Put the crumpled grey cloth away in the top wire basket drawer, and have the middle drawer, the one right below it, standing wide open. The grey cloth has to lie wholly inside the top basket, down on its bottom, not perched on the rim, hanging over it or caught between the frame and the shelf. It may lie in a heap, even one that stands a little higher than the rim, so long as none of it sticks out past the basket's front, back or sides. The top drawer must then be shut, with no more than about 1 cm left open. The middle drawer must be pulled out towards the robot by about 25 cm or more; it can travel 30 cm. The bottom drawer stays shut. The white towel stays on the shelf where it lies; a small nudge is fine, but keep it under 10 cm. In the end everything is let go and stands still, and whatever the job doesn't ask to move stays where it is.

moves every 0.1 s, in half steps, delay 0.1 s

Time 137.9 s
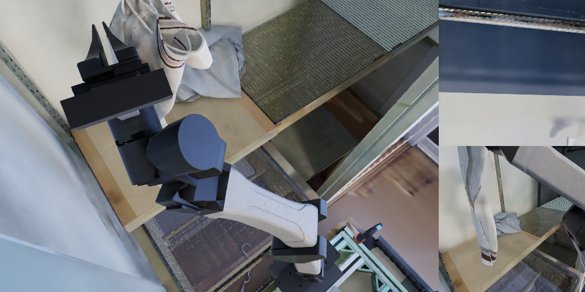C562 R461569329465449579592498539009

R418528539510476505492
R417530538510476505492
R422528534511476507492
R428526529511476507492
R443518519510480508492
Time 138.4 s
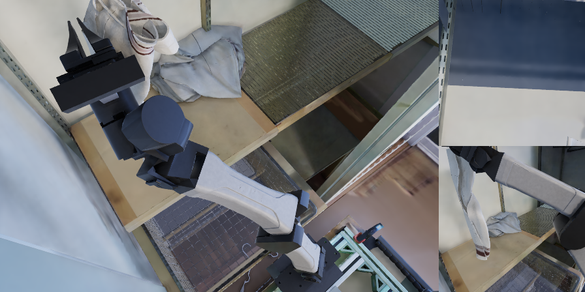C562 R448575339458446573588496548009

R457510510507484507492
R471502502507488507492
R482498497504492507492
R492492495504494507492
R498488497504496507492
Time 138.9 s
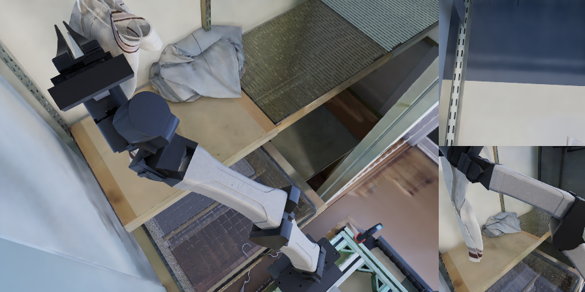C562 R441579341453444568584495554009

R499490498504498507492
R499490498504498507492
R500492500503500505492
R498496501
hold
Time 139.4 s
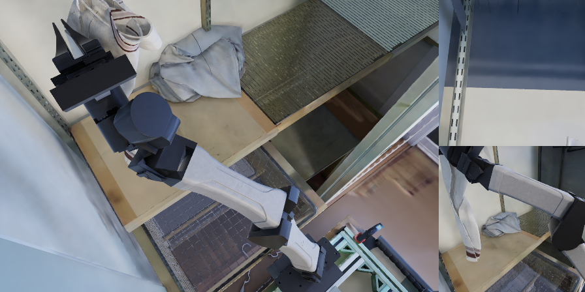C562 R441577341454442567584497555009

hold
hold
hold
hold
hold
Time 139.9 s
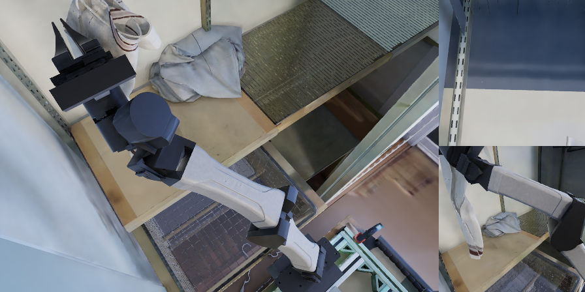C562 R441577341454441567584497555009

hold
hold
hold
hold
hold
